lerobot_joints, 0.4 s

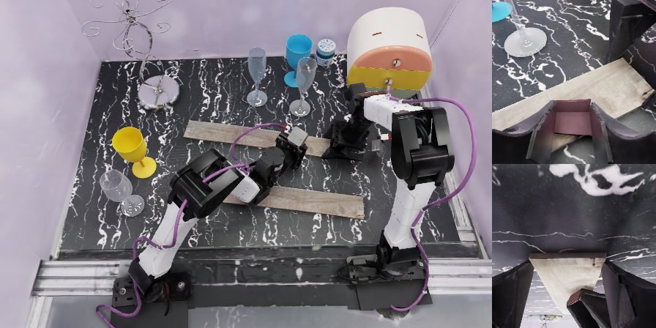R joints 3 114 73 -46 -10 109, 374 -223 12, 4 16 -99, -96 26 0, 69. L joints -52 134 65 62 -11 3, 383 -132 33, 75 -65 -13, -66 -74 -6, 36. Camera -174 47 962, 47 -1 -88, -8 -100 -3
{"right_j1.pos": 3.1, "right_j2.pos": 113.8, "right_j3.pos": 73.3, "right_j4.pos": -46.4, "right_j5.pos": -10.1, "right_j6.pos": 109.0, "right_grip.pos": 75, "left_j1.pos": -52.4, "left_j2.pos": 133.9, "left_j3.pos": 64.5, "left_j4.pos": 62.2, "left_j5.pos": -10.6, "left_j6.pos": 2.8, "left_grip.pos": 39}

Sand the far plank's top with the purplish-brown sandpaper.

{"right_j1.pos": 3.5, "right_j2.pos": 116.7, "right_j3.pos": 70.6, "right_j4.pos": -41.8, "right_j5.pos": -8.4, "right_j6.pos": 109.2, "right_grip.pos": 55, "left_j1.pos": -46.0, "left_j2.pos": 130.4, "left_j3.pos": 56.6, "left_j4.pos": 62.3, "left_j5.pos": -10.8, "left_j6.pos": 4.9, "left_grip.pos": 0}
